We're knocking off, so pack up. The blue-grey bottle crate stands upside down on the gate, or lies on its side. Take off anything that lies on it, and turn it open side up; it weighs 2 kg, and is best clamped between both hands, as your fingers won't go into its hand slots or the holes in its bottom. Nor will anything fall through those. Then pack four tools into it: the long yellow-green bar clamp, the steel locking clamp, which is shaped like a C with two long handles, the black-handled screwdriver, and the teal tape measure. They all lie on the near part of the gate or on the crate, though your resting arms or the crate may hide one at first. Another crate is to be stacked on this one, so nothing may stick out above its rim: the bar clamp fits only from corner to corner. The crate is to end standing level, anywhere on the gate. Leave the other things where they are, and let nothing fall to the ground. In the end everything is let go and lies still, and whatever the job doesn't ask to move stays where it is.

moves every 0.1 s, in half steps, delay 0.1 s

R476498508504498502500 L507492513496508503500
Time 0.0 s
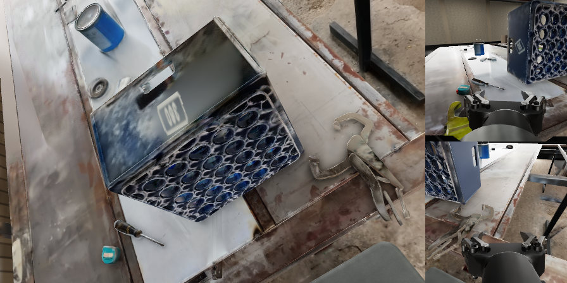C555 R557688331437559551563500577090e618655200 L355686227495526596600502504089e435705131

R453496514504496504500 L513486527492516507500
R406488522508490511500e521484544 L523476547487528513500e420442453
R378484528511486514500e527476563 L532470561483536516500e393420446
R360488517506482514500 L539468569478542518500
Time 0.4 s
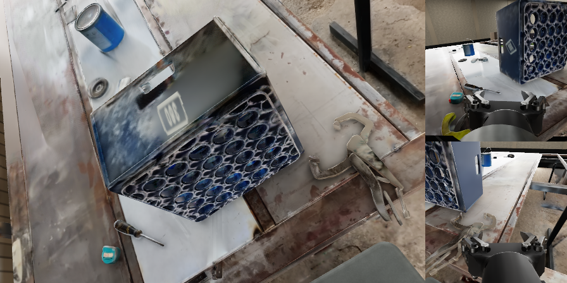C555 R542686336432551553560499580090e620655207 L359680236510534594598511486089e421697128

R352480513505482516500 L539464573477544520500
R346464508505480521500 L542458581478544518500e346380503
R345458501503480521500e519486610 L542458586478544518500e345356519
R350454492499480524500e515476613 L546466595480538508500
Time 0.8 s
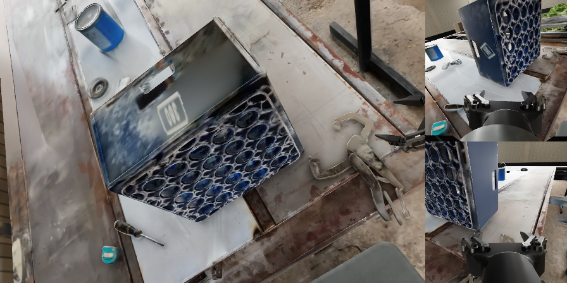C555 R514679340420538547552504585090e624655225 L368671254532551580586519453089e393676128

R354458478495478522500 L549464603486530497500
R362454476495478524500 L547474602496508480500
R368450474495478524500 L542482599504488466500
R398464480495484518500 L537500577505478458500e490476506
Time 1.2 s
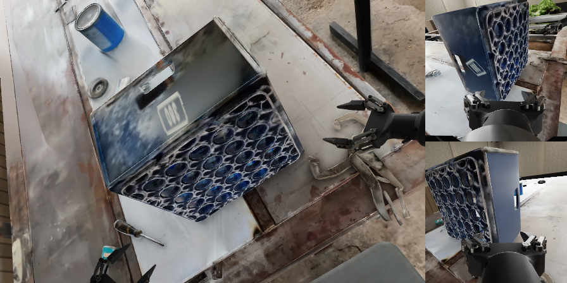C555 R487669336409524534538516591090e624651245 L378664275545546577584507447089e375657135

R425474485496488512500 L532506561509474460500e504496491
R460488491497494505500 L529512548509472460500
R485498495 L532510543508474462500
L526506533507482472500
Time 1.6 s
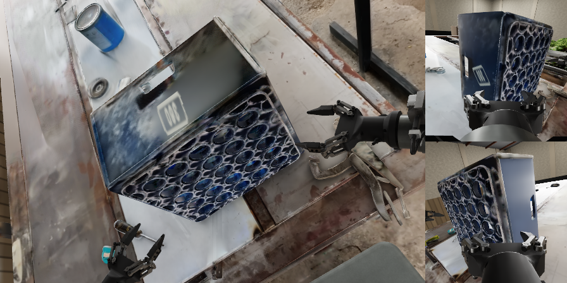C555 R477666334406520529533519593090e623649256 L383664287538528588592483465089e375656135

L521504524505488482500
L512502513503494490500e499490497
L508502502e499488497
hold
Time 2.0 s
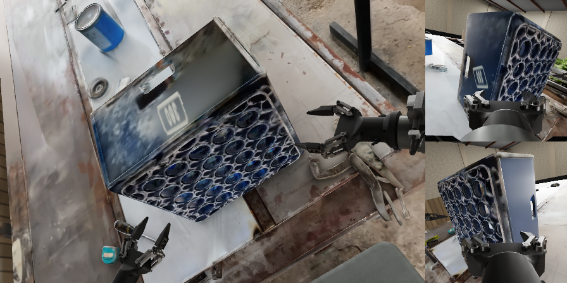C555 R477666334406520529533519593090e623649256 L385665290536523591592477469089e376657135

hold
hold
hold
R488502505 L506502510
R477506511500498500500 L512504521
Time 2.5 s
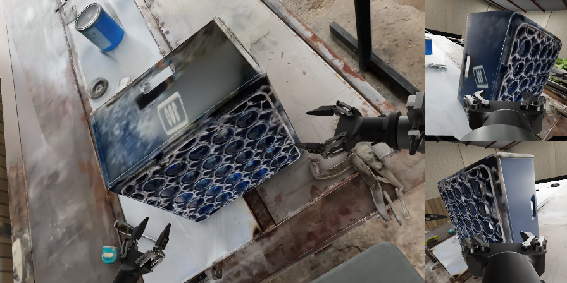C555 R476666334406520529533519592090e622648258 L386665290536522591592477469089e374654136

R463510515 L518512531499498502500
R457512519501496498500 L521514538
R454510515 L521514538498498499500
R459508515 L515512537
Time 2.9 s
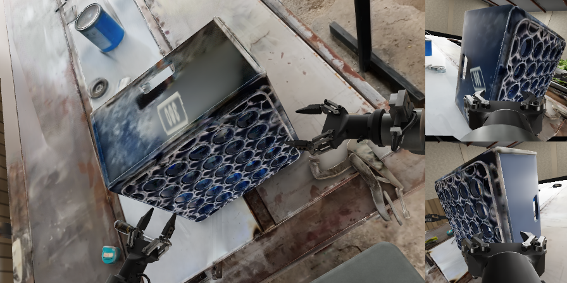C555 R469667338406519528532519593090e619644267 L389666298534522591593477471089e370646141

R462506512 L511508532
R466506510 L505508530
R471506499 L514508521
R474506489 L523506512
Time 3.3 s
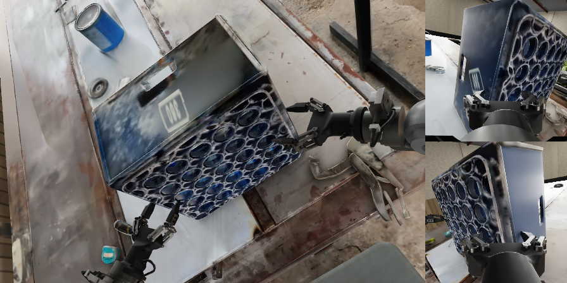C555 R463668342406520529533518593091e615640276 L390666304533522592593477472090e365636147

R470504494 L514508516
R465504503498492499500 L506508523
R455502513498490499500 L494508535498506499500
R448502519500492500500 L486508542
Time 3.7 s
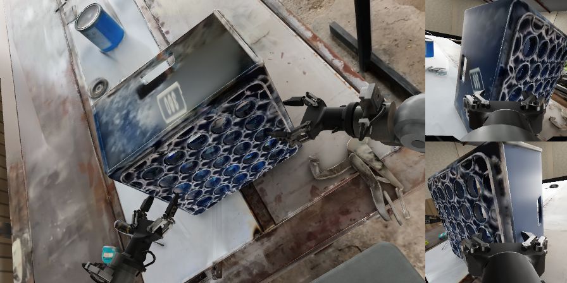C555 R460668348407520531535519592092e611637283 L387666310532522592594477473090e363628155

R442502522500492500500 L478508547
R441500524500490500500 L477504551
R440500526500490500500 L475500555
R439498528500492500500 L473500554
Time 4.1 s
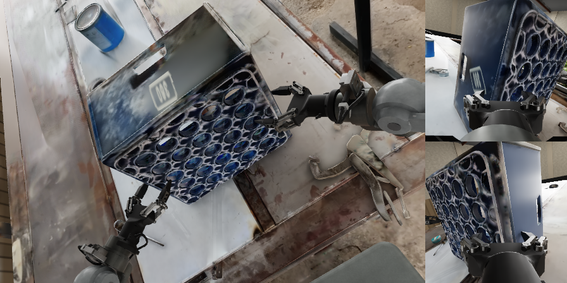C555 R452669358407520531535519592092e603632293 L380668320532523592593476473090e361619168

R437496527500492500500 L473498554
R439496528500492500500 L474498556
R438494529500490500500 L473496558
R438492529502492501500 L473494558
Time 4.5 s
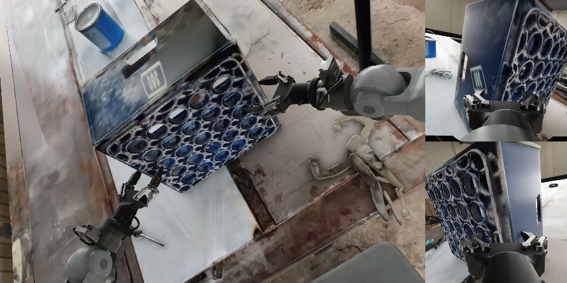C555 R445669369407521530534519592092e593629302 L372668331532523592593476473090e360615181

R437492531502492501500 L473494558
R437490531502492501500 L473492558
R437490531502492501500 L473492558
R437490531501492503500 L472492560
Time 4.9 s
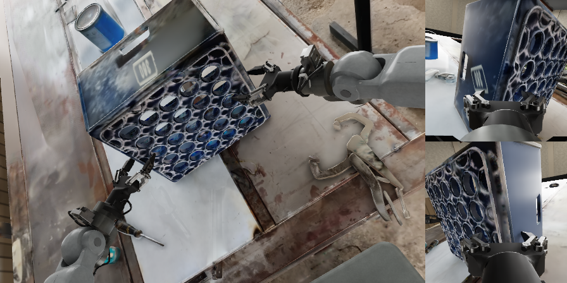C555 R437670380407521530534518592092e582627309 L364669342533523592593476473090e361614194

R436488533501494503500 L472492560
R436488533501494503500 L472490560
R437488531501494503500 L473492558
R438488529501494503500 L473492558
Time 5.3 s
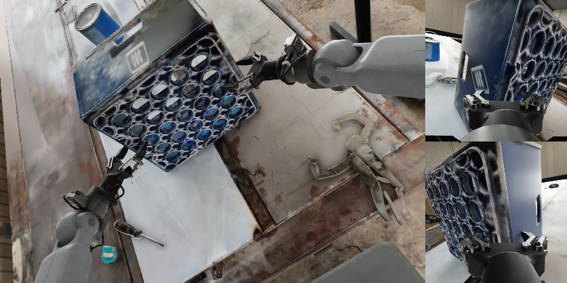C555 R429670391407521530534519592092e572627314 L356669353533523592593477472090e362616206

R445490521501492503500 L479492550
R449488512501492503500 L484492541
R463488497499494502500 L497490523
R472488484 L508490511
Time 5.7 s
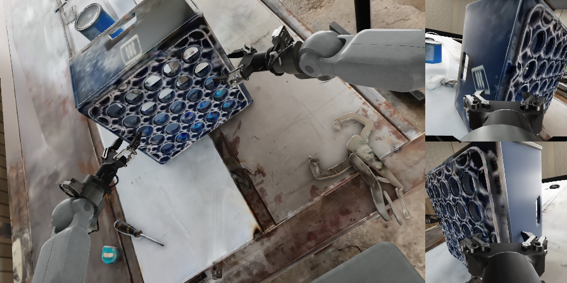C555 R423670398407521530534518592092e564628317 L350669360532523592593477473090e364619215

R479490480501494503500 L515492505
R479490480501494503500 L515492505
R479490479501494503500 L515492505
R479490479499494502500 L517490506
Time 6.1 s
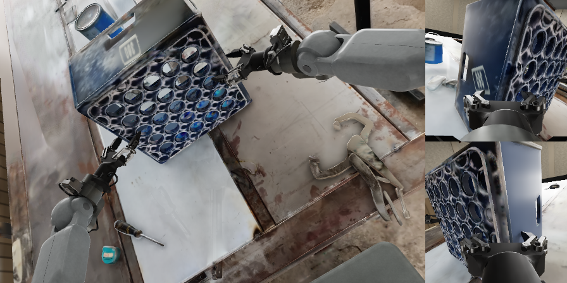C555 R423670398407521530534518592092e563628318 L350669360532523592593477473090e364619215

R481490479 L517490506
R481490479 L517492506
R481490479501494503500 L517492506
R481490479501494503500 L517490506
R481490479501494503500 L517490506
R481490479 L517490506
R481490479 L517490506
R500484473 L511486487
R519478467 L504480470
R543458468499496502500 L497458456
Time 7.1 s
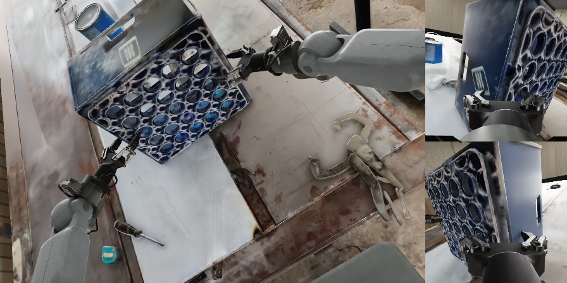C555 R424668395406520528532518593092e566627316 L351667358534523591593477472090e364618212

R558446478498500504500 L488448449498498499500
R564408489495506506500 L493414465496492498500
R563382496492510507500 L504384487496488496500
R555354497494510513500 L515364496497488496500
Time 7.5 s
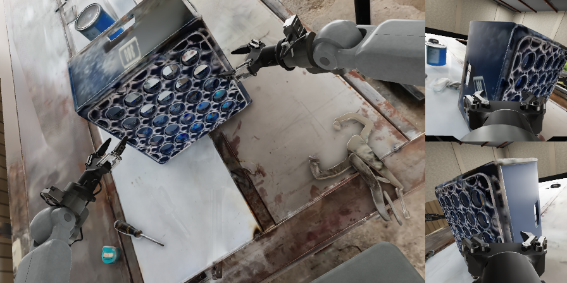C555 R435654391407520530534523591091e577624311 L349651351529525592594474477090e363611202

R555356494494508513500 L512364495497486496500
R538362510487508513500 L504364500498486490500
R520358528480510517500 L499364506498486486500
R472400555474506516500 L470412529504490475500
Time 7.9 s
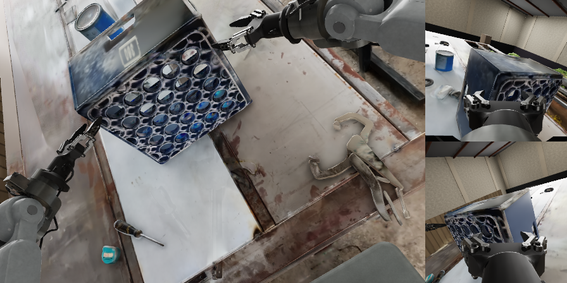C555 R442628393407515534537537585091e581620308 L350625351521526594593467488090e365604199

R433444571471502517500 L447454547510494462500e502526564
R427490562477500511500 L436514544505494467500
R438508543483498507500 L447522534505496476500
R467506521492498503500 L474510516504498488500
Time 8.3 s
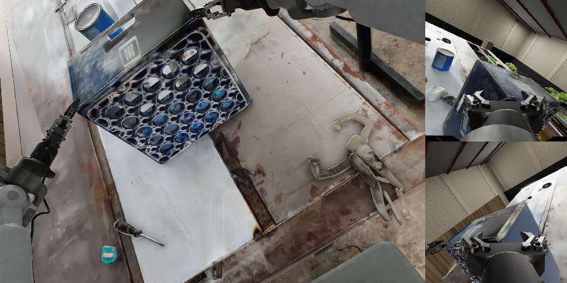C555 R431621404406512532533554577091e570617313 L342621360524514596584447487090e366606207

R487504507 L487506504
L496496500
L496496500
L496496498
L496498498
hold
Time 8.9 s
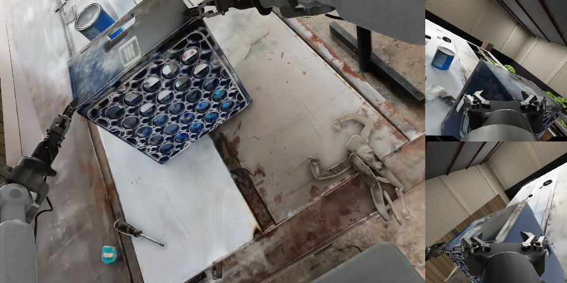C555 R430622405406512532533554577091e565617315 L341622360524514596583446487090e366608211

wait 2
R487502512 L502502519
R473504522 L504504538
R465510521 L512510547
R463512515 L511514541
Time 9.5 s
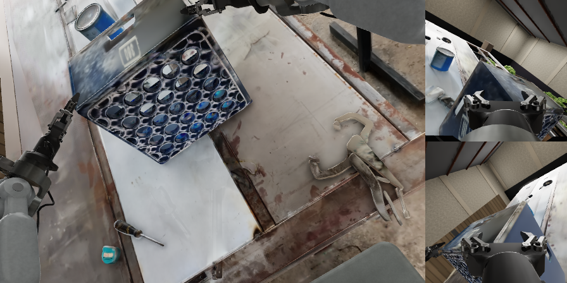C555 R426623408406512532533554577091e562617316 L342623366523514596584447487090e367608215

R470516503 L516518526
R472520493 L521520515
R475516487 L523516512
R476510486 L525512513
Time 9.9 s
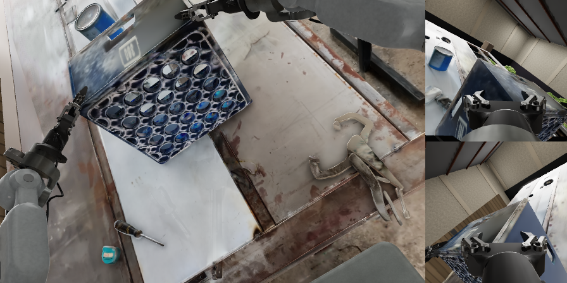C555 R421626408406512532533554577091e557618317 L345625370523514596584447488090e368609218

R478502487 L525506513
R478502487 L531506513
R482500478 L535504502
R489498468 L538502492498506499500e501482489
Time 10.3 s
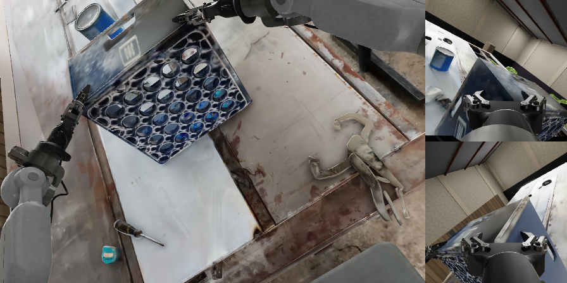C555 R419626409407512534535554577091e557618317 L345625371520514597584447490090e368609217

R494496459 L543500486498508499500e500480482
R498494459 L546498485498508499500
R499494457 L547496483501508498500
R500492455 L547494481500508500500
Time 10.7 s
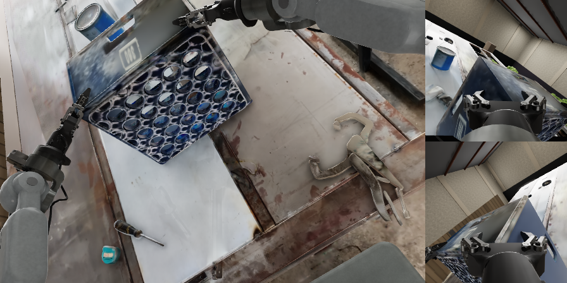C555 R421625404407512534535554577091e561618316 L346625367520514597584447490090e367606212

R503490450502494501500 L550494476499508502500
R505490445503494499500 L553492471499508502500
R510490436505494498500 L559492463501508503500
R514490428507494499500 L563492455502508505500
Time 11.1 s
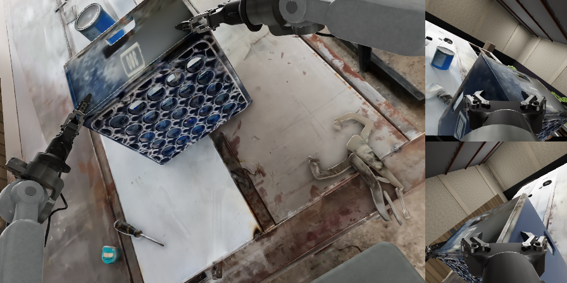C555 R424624398407513534535552578091e568618314 L350624360520515597586449490090e365605203

R519494418510492498500 L568496445503510508500
R523496409511492496500 L572500438503510508500
R525500405513492497500 L574504432504510511500
R526504403513490497500 L575510430503512513500
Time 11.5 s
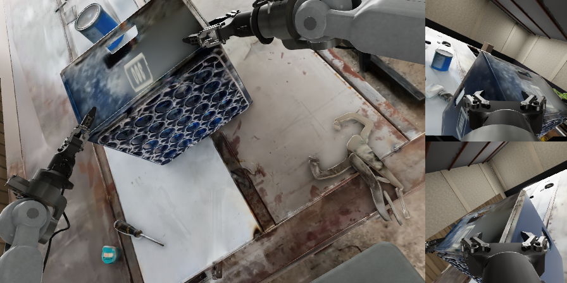C555 R431625385407513534536544582092e579619309 L357624347521514597589456487090e363605189

R527508402515490496500 L575514430503512513500
R527512402515490496500 L573518431502512514500
R526516403515490496500 L573522431504512515500
R527520406515490496500 L573526431504512515500
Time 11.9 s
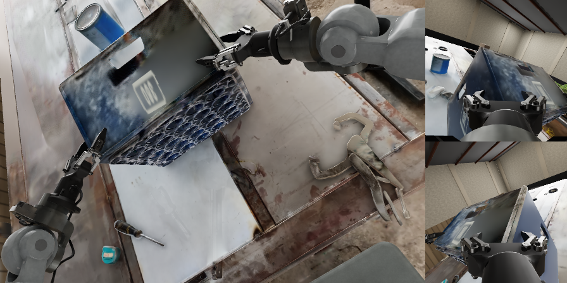C555 R438628371406512532534534588092e591623302 L365627333522514596593467484090e362610174

R527526406515490496495 L573530431503512513500
R528530409515490496495 L573534431503512513500
R527534411513490496492 L572538433503512513500
R529536411513488496493 L570540432503512513500
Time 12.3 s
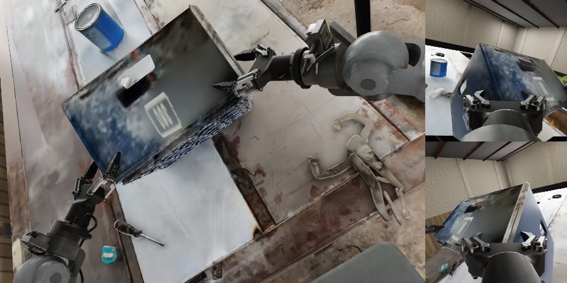C555 R445633357406512531533522592090e601628295 L372632320523514596595478480090e363620159

R528540413511488496488 L567546433501512512492
R528542413510490498489 L563548433500510509492
R524548416507490499484 L557554435499510506485
R522552415504488500487 L555558436500510504488
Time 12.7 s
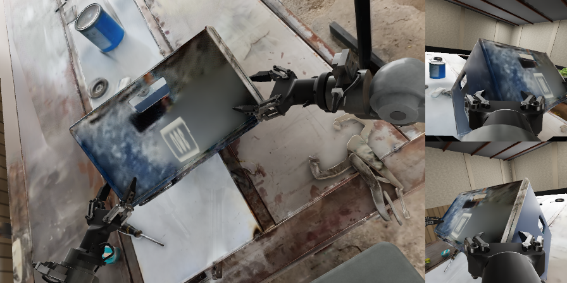C555 R453642346405513529531513594079e609634286 L377641307524515596596486478083e366636147

R520554416502490501485 L554560437499510502484
R517552417501490503489 L555558440500512500488
R514550420500490504488 L554556442501512498488
R512552419498490504492 L555558445501510498492
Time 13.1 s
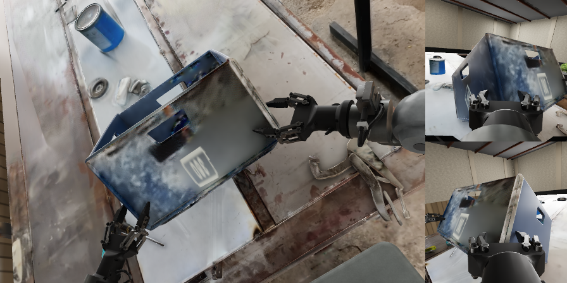C555 R459655336405513527529511595066e615639277 L380653295526515595596488476070e374654137

R509556420498490504492 L553560448501510498493e552552454
R506556420498488504494 L554560451501510498495e552538454
R505560422498488504494 L553562453503510499494
R505560427501490503495 L554558455505510498495
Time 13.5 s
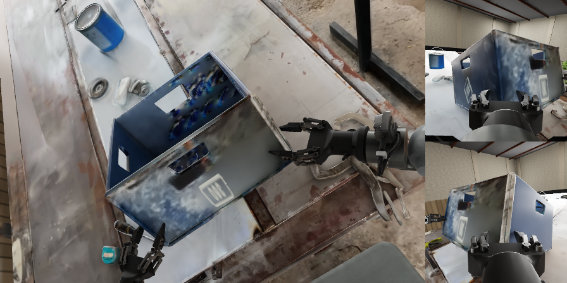C555 R463667327404512525527511596061e618642270 L383667286526515595596489476067e384665128

R503556432501492503495 L552554463507510499505
R500552437500492504500 L551550470506510501500
R498544445500492504506 L550542476506510501500
R498538450502490505500 L548536480509510500500
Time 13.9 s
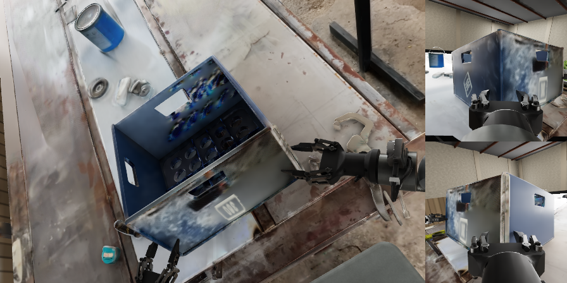C555 R465679320404511525526509596060e619641268 L386679279526512596597491475066e393670122

R496530455504492504500 L547530483509512500500
R491526455503492504500 L541528485506510501500
R488520458503490504500 L538524490506508501500
R488518461504490504500 L538522492508510502500
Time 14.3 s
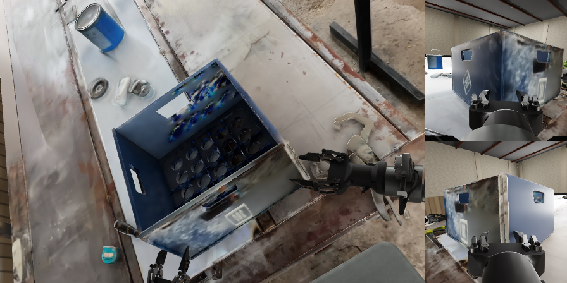C555 R467687318404509525526507596060e619640269 L388686277526508596596495474066e397671120

R488514462504490504500 L538518492506510501500
R486512462503490504500 L537516494506508501500
R484510465503492504500 L536512496506508501500
R484510465502492505500 L536514496507508499500
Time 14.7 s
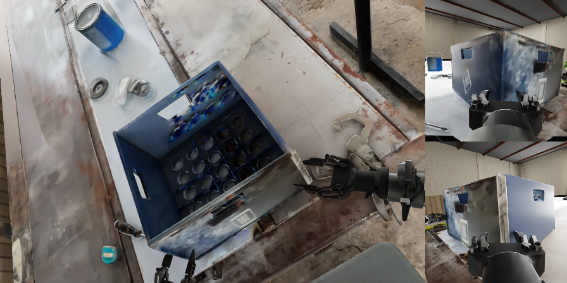C555 R468692317404508526526505596060e617640273 L389691275527506596596497474066e399673119

R485508463502490505500 L533510496506510501500e510516503
R485508463503490504500 L535510497506510501500
R485504463504490504500 L535506497506508501500
R485508463504490504500 L536512496506508501500
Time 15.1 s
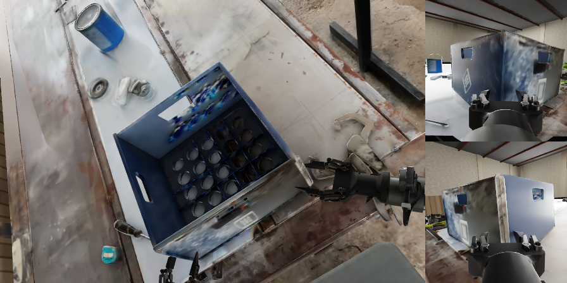C555 R468695316404505526526504596060e615639276 L389694275527503596596499473066e401675119

R496504462502490501500 L529506488503508499500
R508500462498490499500 L522500478499510497500
R518494464498492499500 L516496472498508499500
R522488475 L507494472
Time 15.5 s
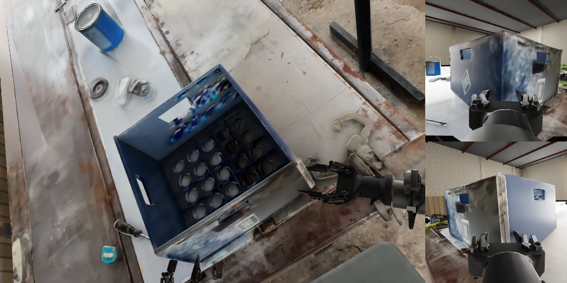C555 R470696312403505522523503597058e617639274 L390694271529501596596500471064e403675118

R526486488 L500492473
R528486498 L492492476
R520490505 L494496486
R508494506499502502514 L496500494
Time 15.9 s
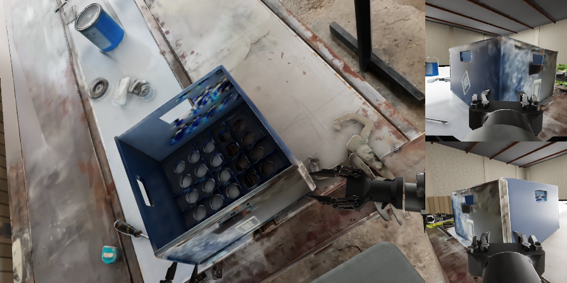C555 R474694310402504521521503598056e620640266 L389693267530501595595500470062e406674116

R503496504
R501498503500500500496
R501496503500500500489
R501496503502502501490
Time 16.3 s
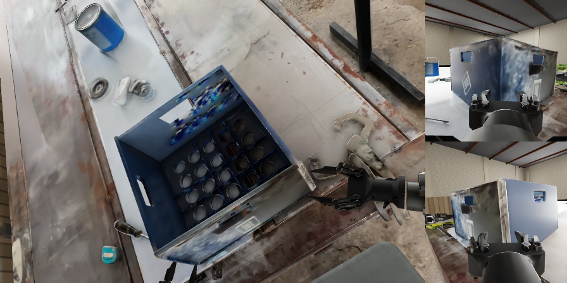C555 R475694310402504521521504598059e620640265 L389693267530501595595500470062e406673115

hold
hold
hold
hold
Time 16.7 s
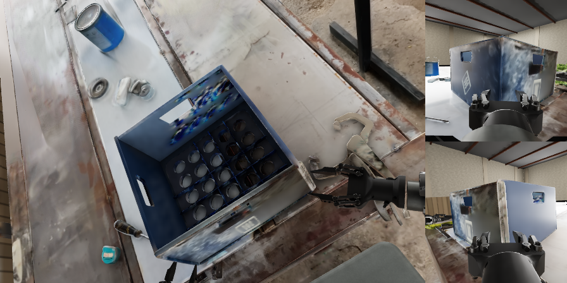C555 R475693310402504522522503598056e621640265 L389693267530501595595500470062e407673115

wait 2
L494486481
L488470462
L460466460492508516500
L435470465482516531500
L409488490476518544500
